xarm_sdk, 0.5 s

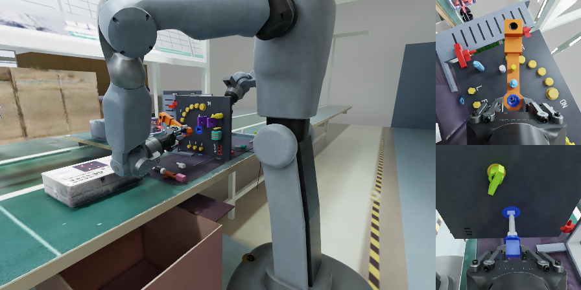R 346 -25 140, 4 71 -70, 100 -7 -1, 24. L 356 153 142, 18 -98 10, -38 3 92, 34. Camera -273 801 309, 57 -79 -24, -81 -59 0
right.set_servo_cartesian([346.4, -25.5, 140.1, -179.4, -45.3, 85.7])
right.set_gripper_position(195)
left.set_servo_cartesian([356.0, 153.2, 142.5, 83.7, -21.8, 12.8])
left.set_gripper_position(279)

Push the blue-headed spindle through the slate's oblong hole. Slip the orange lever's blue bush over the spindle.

right.set_servo_cartesian([346.8, -12.0, 141.0, -179.5, -45.3, 85.7])
right.set_gripper_position(0)
left.set_servo_cartesian([355.9, 153.2, 142.8, 83.7, -21.8, 12.7])
left.set_gripper_position(0)
